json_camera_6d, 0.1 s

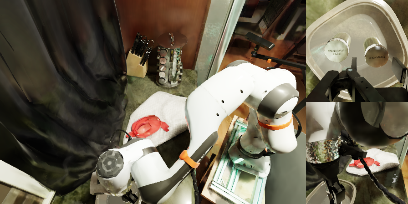R -115 363 682, -3 63 78, 77 51 -38, 59. Camera 880, 0 -63 -78
{"arm": {"position": [-0.115, 0.363, 0.682], "rotation": [0.637, -0.589, 0.498, 0.770, 0.511, -0.381], "gripper": 0.059}}

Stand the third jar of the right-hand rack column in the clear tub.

{"arm": {"position": [-0.093, 0.291, 0.672], "rotation": [0.625, -0.565, 0.538, 0.779, 0.486, -0.396], "gripper": 0.058}}
